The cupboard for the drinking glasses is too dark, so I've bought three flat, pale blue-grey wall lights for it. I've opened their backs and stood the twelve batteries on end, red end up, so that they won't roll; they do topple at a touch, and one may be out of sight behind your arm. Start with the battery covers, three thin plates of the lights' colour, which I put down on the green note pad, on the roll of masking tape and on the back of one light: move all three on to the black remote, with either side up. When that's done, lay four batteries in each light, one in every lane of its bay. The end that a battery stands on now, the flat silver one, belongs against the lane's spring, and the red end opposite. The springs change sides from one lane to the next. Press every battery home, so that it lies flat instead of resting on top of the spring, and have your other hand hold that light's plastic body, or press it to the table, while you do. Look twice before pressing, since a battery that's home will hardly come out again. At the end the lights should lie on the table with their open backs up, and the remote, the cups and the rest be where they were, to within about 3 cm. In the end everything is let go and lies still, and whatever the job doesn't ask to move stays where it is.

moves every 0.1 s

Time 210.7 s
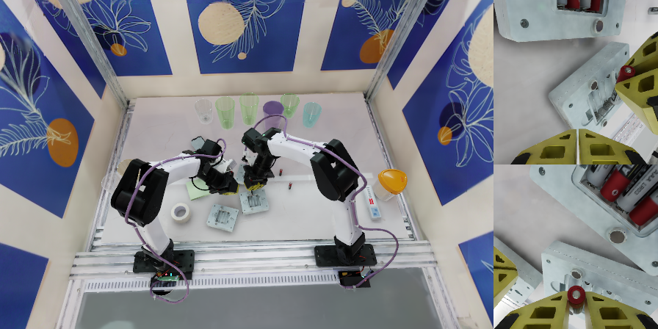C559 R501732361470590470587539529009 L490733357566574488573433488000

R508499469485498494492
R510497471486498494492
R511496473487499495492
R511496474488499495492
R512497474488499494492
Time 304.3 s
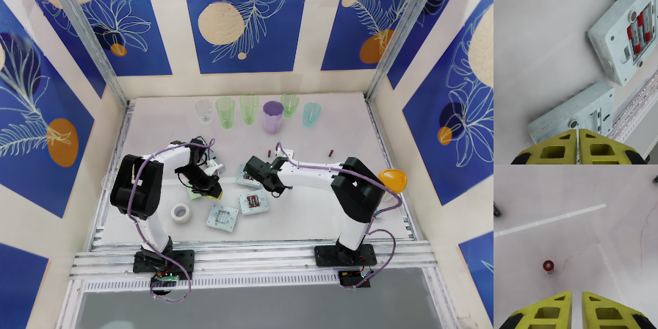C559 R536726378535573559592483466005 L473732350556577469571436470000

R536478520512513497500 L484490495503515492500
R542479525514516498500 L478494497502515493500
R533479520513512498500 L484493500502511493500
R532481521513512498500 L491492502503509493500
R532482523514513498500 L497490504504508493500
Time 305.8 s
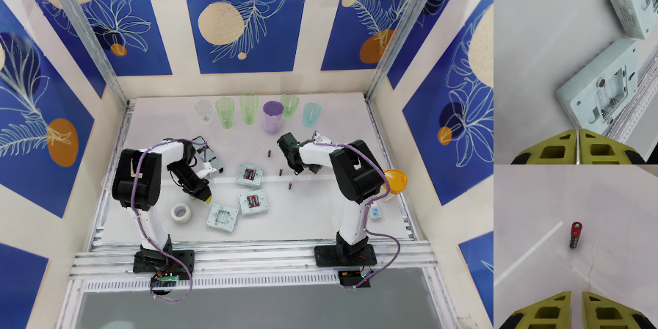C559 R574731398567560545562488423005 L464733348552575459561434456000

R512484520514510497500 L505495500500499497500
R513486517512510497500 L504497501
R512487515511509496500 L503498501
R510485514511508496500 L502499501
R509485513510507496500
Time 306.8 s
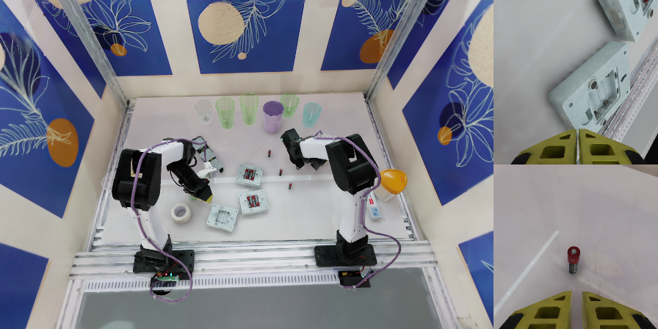C559 R580734403572557539551495414005 L465732348554573459559432457000

R503482509507502495500
R502482509507502495500
R502482508507502495500
R502485507506502496500
R502490503503501497500
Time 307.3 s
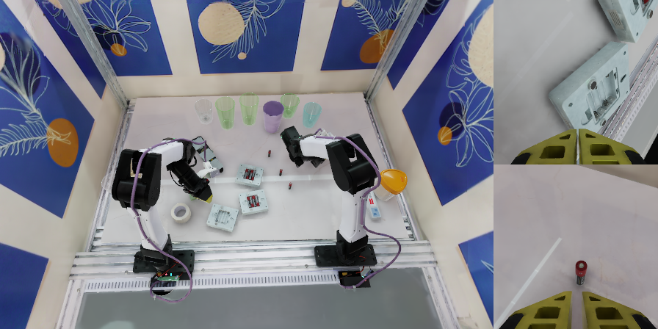C559 R580731406575552541549499413005 L465732348554573459560432457000

R501494500
R501497499
hold
hold
hold
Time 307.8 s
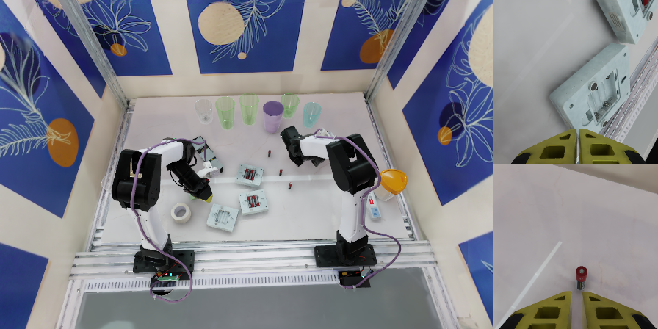C559 R581730406576551542549499413005 L465732349554574460559432456000

R505507500499500500529
R510513502499500500529
R512516502499500500515
R513520502
R511523501
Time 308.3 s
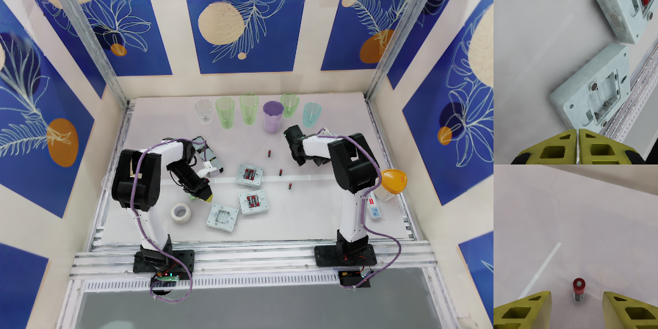C559 R584731407576550541547500412034 L465732349554574460559433456000

R508523501
R507521501
R506519501
R506518501
R506519500
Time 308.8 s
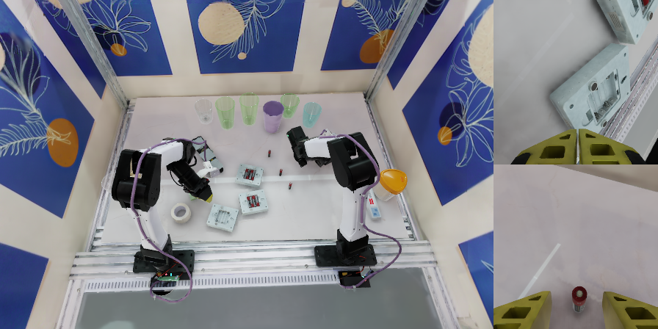C559 R586734408577550541547499412034 L465732349554574460559433456000

R506519500
R504517498
R502515498
R501513497498498502500
R501513497498498502500
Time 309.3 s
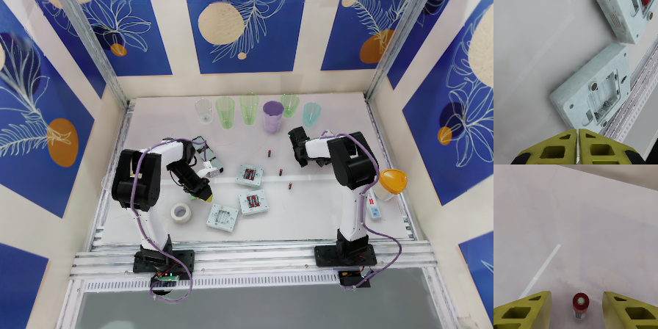C559 R587736409577549541548499412034 L465732349554574460559433456000

R501513496498498502500
R501513496
R500511497
R499507500
R498504501
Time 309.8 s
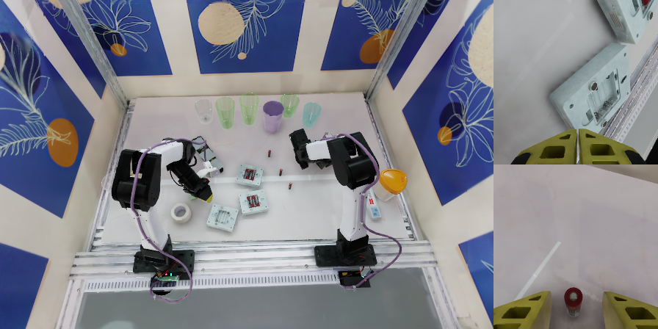C559 R588738408575551542549499413034 L465732348554574460560432456000

R499503500
R500502499
R500501499
R500500499
hold
hold
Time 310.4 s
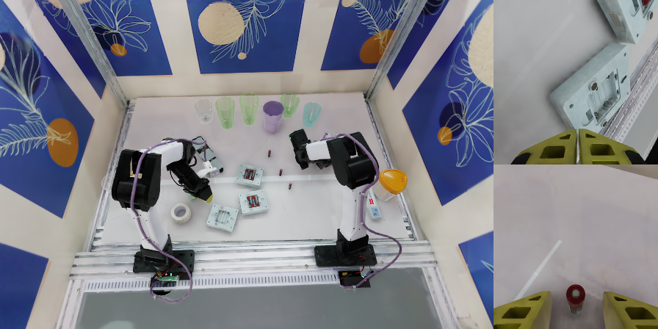C559 R588739408575551542549499413034 L465732348554574460560432456000

R501500499500501499467
R501500499500501499467
R501499499500501499487
R500499500500500499492
R500499500500500500492
R500499500500500500492
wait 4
R500494500
R500489500
R500479500
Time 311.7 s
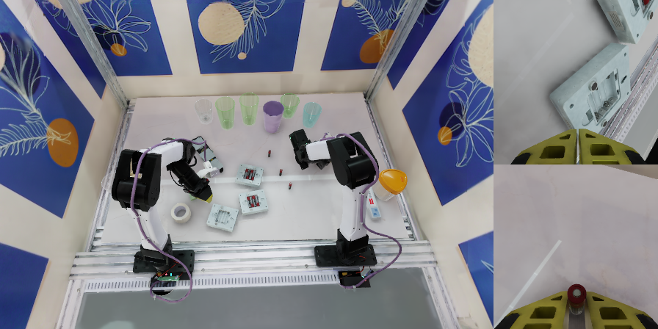C559 R588739408575551541549498413009 L465732348554574460560433456000

R500470500
R489464495497496505492
R478459493495491511492
R466459488493488516492
R457465484490486518492
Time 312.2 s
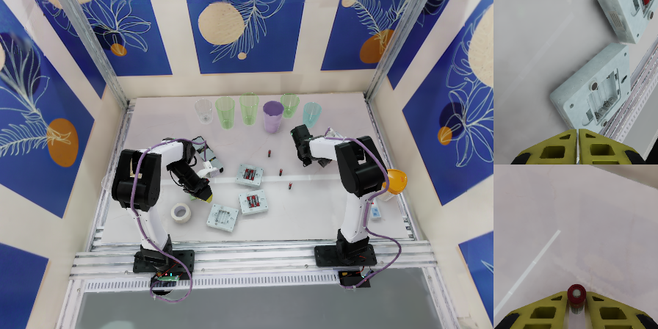C559 R584731405569559541553496416009 L465732348554574460560433456000

R461476486490487514492
R461483482489487514492
R460484479489488514492
R460481479491488514492
R455477480492488515492
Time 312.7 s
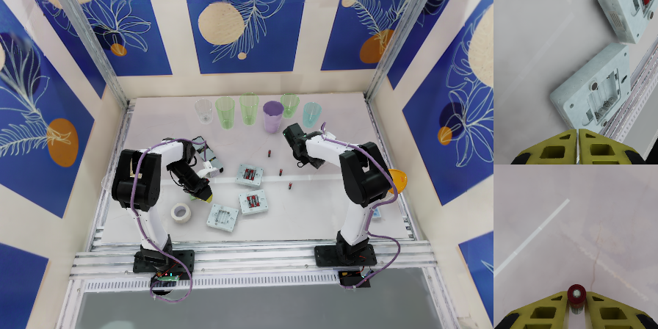C559 R571728398554574540565493425009 L465732348554574460560433456000

R454478478492489515492
R454480476492489515492
R453482474492490515492
R453482472492490516492
R452481472492490516492
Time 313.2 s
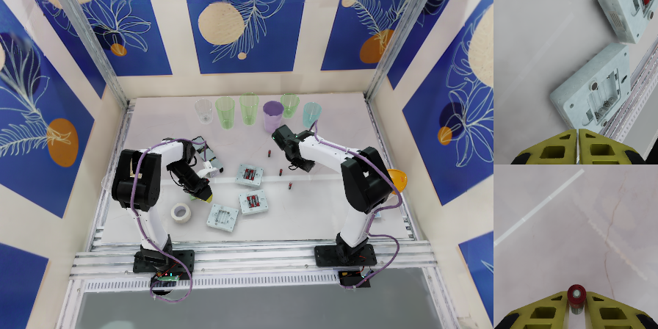C559 R555726389539585536576493435009 L465732348554574460560433456000

R463482479494493513492
R463482479494494513492
R461483477494493514492
R455484473493492515492
R463485477494493513492
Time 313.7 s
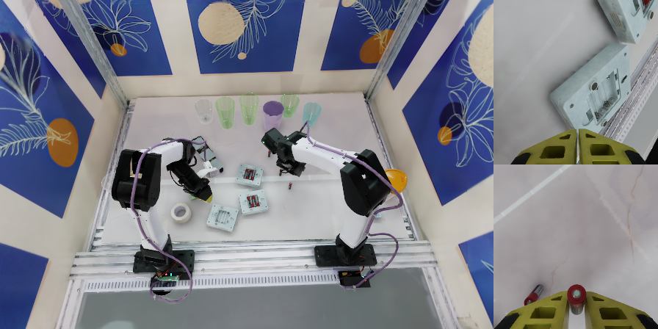C559 R542725382526591531582496443009 L465732348554574460560433456000

R462484477494493513492
R460484476494493514492
R453485472493492515492
R461486476494493513492
R462487476493494513492
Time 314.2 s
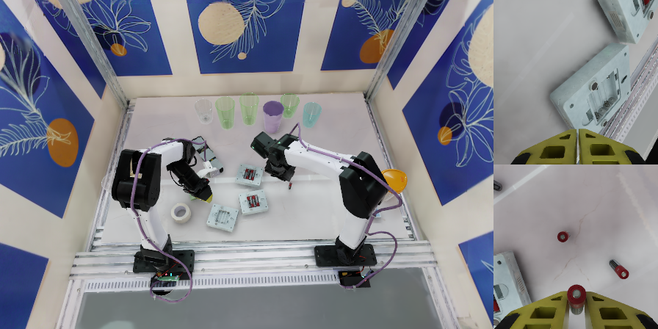C559 R529724374513596526586502450009 L465732348554574460560433456000

R461489474492493513492
R454490471491492514492
R462492475492493511492
R461495475491493511492
R460498473490492511492
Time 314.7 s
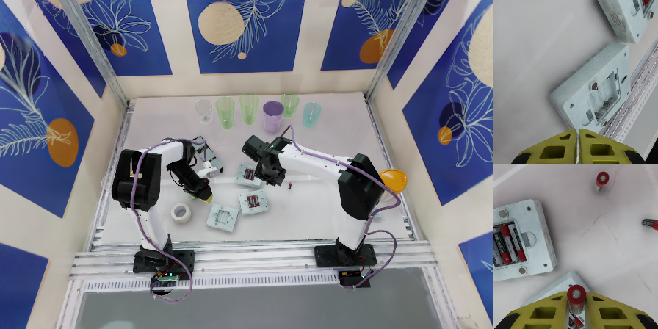C559 R517723367501598520590508456009 L465732348554574460560433456000

R454499469488491513492
R461497474490492511492
R459497475490492513492
R456497475491492514492
R448498471490490516492
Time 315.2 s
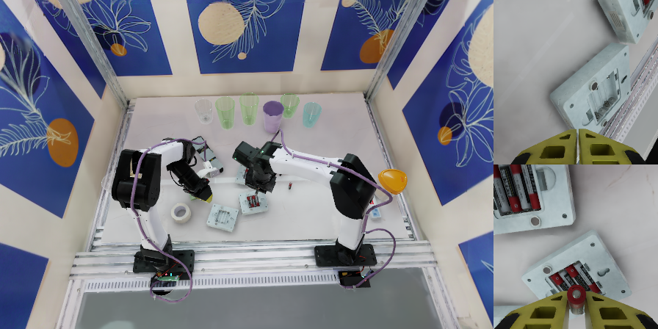C559 R507726358493599508593510464009 L465732348554574460560433456000

R455496478492492514492
R453496479492492516492
R451496478491491517492
R447497476490490518492
R443499473489488520492
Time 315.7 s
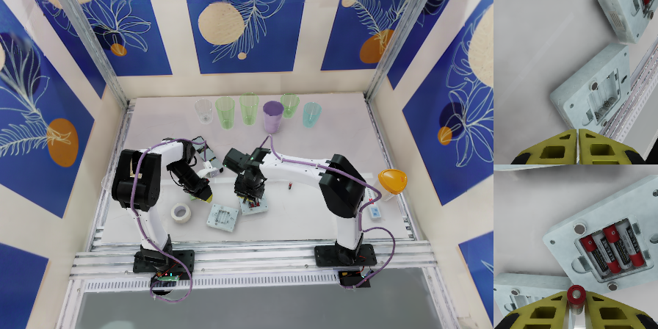C559 R495729351483598497594515470009 L465732348554574460560433456000

R445498474489488520492
R449497476490488520492
R456493481492490518492
R460492483493490517492
R464491484494490516492
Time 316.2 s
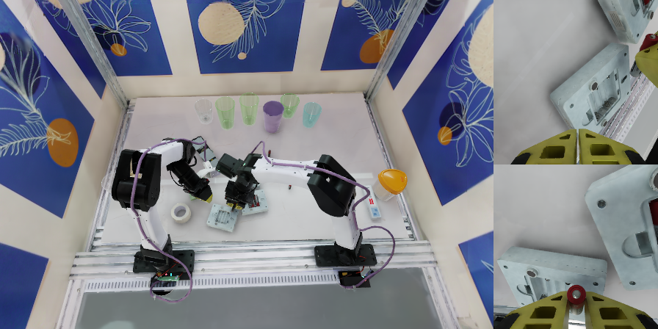C559 R485733345473595485594523475009 L465732348554574460560433456000

R466492485494490515492
R468492485495491514492
R470491486495491514492
R471490487496491513492
R472490487496492513492
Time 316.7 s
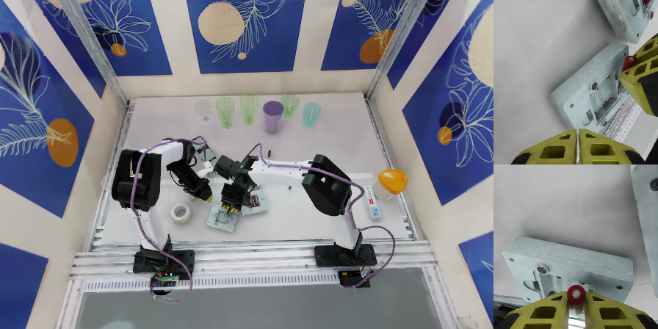C559 R481735342468592480593528478009 L465732348554574460560433456000

R472490487496492513492
R474489487496492512492
R477488489497493511492
R479488490498494510492
R480487491498494510492
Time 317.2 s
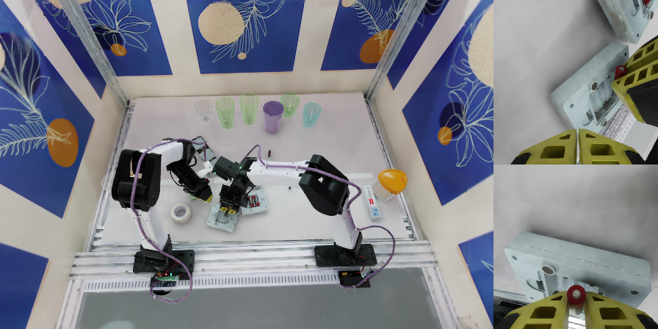C559 R479736341466591477593530479009 L465732348554574460560433456000

R481487491498494509492
R481487491498494509492
R484489493499495508492
R489492495499497506492
R495496498499499503492
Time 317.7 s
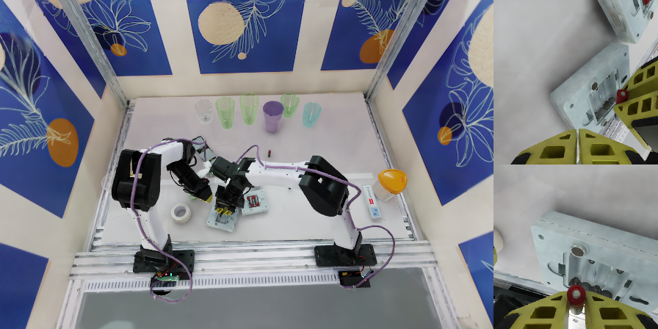C559 R474733339460588474592536483009 L465732348554574460560433456000

R498498500
hold
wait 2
R498501500
R496504498500500501492
R494506497
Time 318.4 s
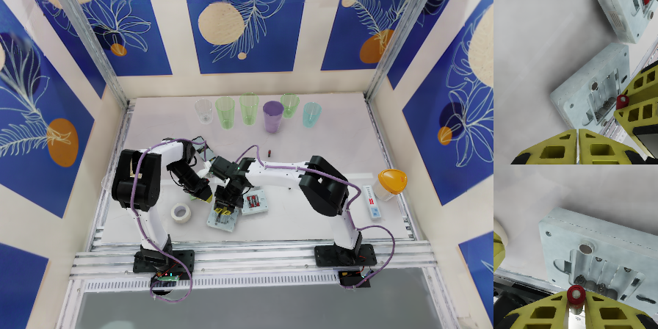C559 R473732339459587474591538483009 L465732348554574460560433456000

R493508495500500501492
R496508496
R498508497
R501509498
R502512498
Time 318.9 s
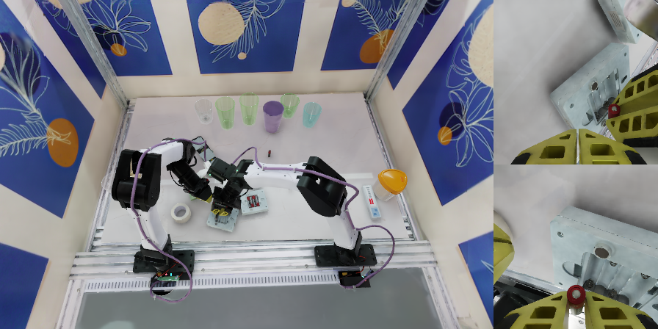C559 R471733338457586474590541485009 L465732348554574460560433456000

R503514498
R504514497
R506513496498501498492
R507511496498501497492
R507511495498501497492
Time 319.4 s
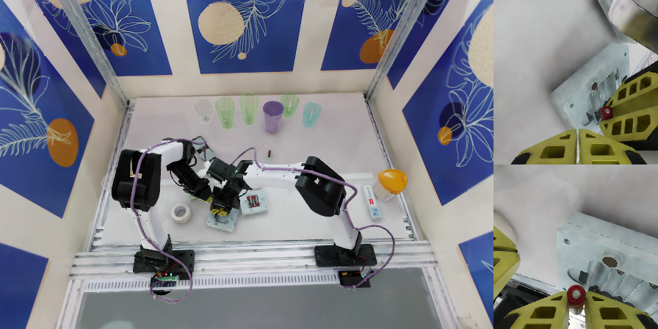C559 R469734339455586475590542485009 L465732348554574460560433456000

R508511495498501497492
R508511495498501496492
R507510496498501497492
R505506497
R504504498
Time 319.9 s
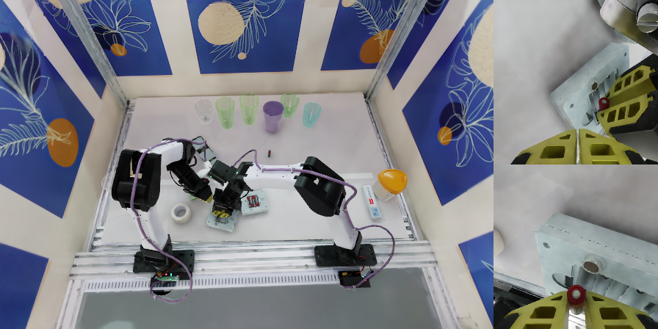C559 R471736338457587473590540484009 L465732348554574460560433456000

R502502499
hold
hold
R499499500500500500514
R499499500500500500505
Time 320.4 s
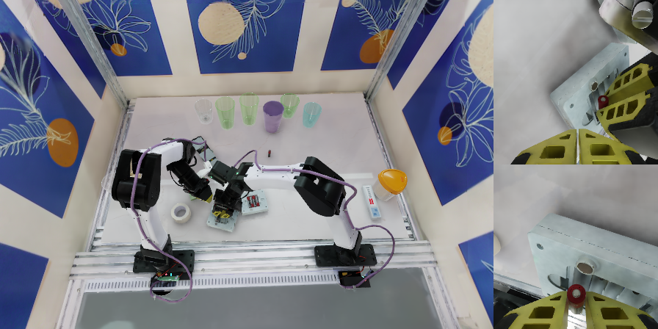C559 R472737338458587473591539484014 L465732348554574460560433456000

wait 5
R500495500
R500490500
R500486500 L501498499
R500483500 L503497498
R499480501502501500500 L506498496
